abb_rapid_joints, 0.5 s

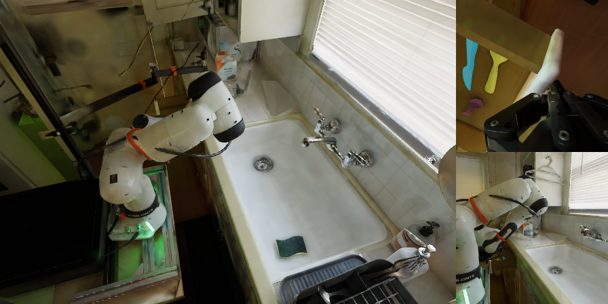R joints -4 62 58 -150 -135 136 47, 61 424 74, 7 41 -91, -88 -40 -25, 0. Camera 179 -520 1008, 18 65 -74, 96 -27 0
MoveAbsJ [-4.2,61.6,58.5,-149.6,-134.9,136.5,46.9], vmax, fine, tool0;
g_MoveTo 0.0;

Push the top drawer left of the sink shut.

MoveAbsJ [5.7,52.4,54.1,-146.8,-141.4,114.5,44.1], vmax, fine, tool0;
